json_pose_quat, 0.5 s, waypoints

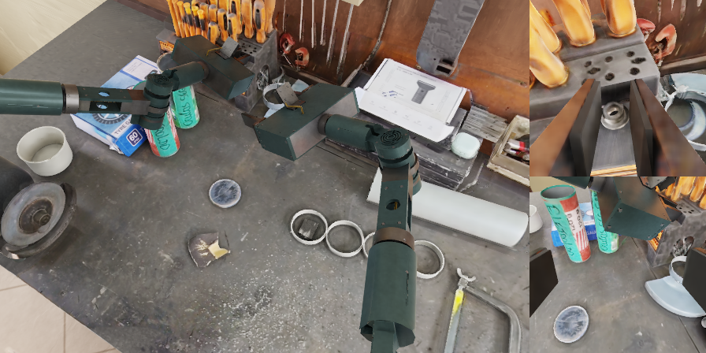R 675 32 228, 24 85 -47, 96 -27 0, 80. L 835 203 151, 89 3 -45, -7 -98 -21, 16. Camera 214 -255 813, 47 30 -83, 53 -84 0
{"right": {"position": [0.675, 0.032, 0.228], "rotation": [0.311, -0.683, -0.517, -0.412], "gripper": 0.080}, "left": {"position": [0.835, 0.203, 0.151], "rotation": [0.071, -0.847, 0.086, -0.520], "gripper": 0.016}}

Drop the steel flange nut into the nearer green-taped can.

{"right": {"rotation": [0.308, -0.684, -0.517, -0.411]}, "left": {"position": [0.771, 0.203, 0.217], "rotation": [0.070, -0.847, 0.087, -0.520], "gripper": 0.001}}
